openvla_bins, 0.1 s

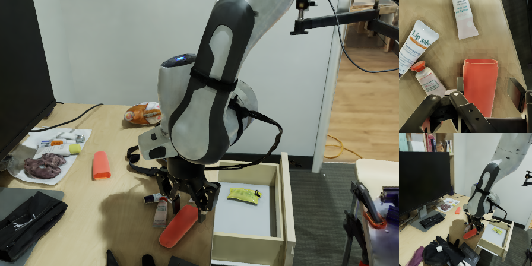R -22 171 895, 4 86 51, 87 22 -43, 57. Camera 631, 0 -86 -51

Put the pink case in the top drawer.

128 130 129 127 128 128 166
